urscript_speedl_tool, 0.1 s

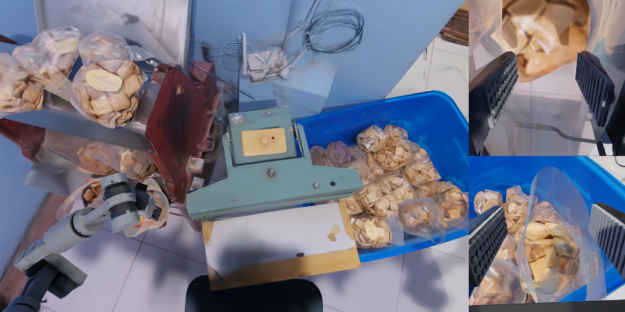R 809 1040 217, 4 49 87, 98 15 -13, 63. L -254 890 182, -12 99 4, 96 12 -26, 46. Camera 896, 0 93 36, 100 0 0

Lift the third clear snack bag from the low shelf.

speedl(in_tool([0.000, 0.000, 0.000, 0.00, 0.00, 0.00]), a=5) # right
rq_move(51) # right
speedl(in_tool([-0.006, -0.010, -0.013, 0.00, 0.00, 0.00]), a=5) # left
rq_move(103) # left
